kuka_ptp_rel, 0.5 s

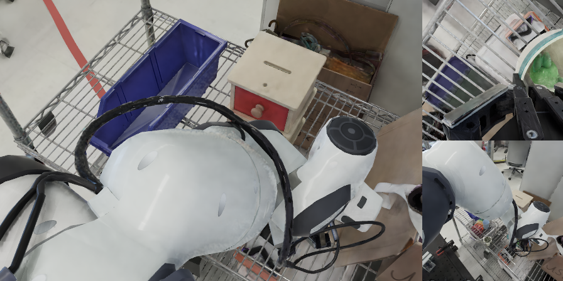R joints -6 49 -7 -94 8 143 28, 661 -149 49, 0 0 -100, 72 70 0, 6. Camera 281 -184 907, 44 30 -85, 57 -82 0

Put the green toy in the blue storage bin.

PTP_REL {A1 0.02, A2 -0.39, A3 -0.08, A4 -0.15, A5 -0.15, A6 -0.63, A7 -0.31}
GRIP(33.9)
